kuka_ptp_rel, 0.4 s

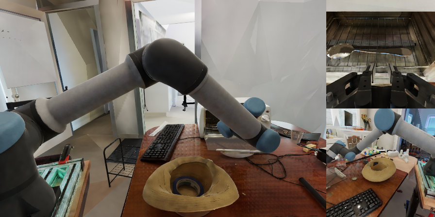R joints -178 -22 63 -158 -46 -54, 848 333 84, 30 70 -64, 92 -39 0, 25. Camera 269 -379 455, 23 93 -28, 97 -25 -5

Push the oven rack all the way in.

PTP_REL {A1 -2.37, A2 -0.09, A3 -0.77, A4 5.79, A5 1.56, A6 -6.54}
GRIP(25.0)
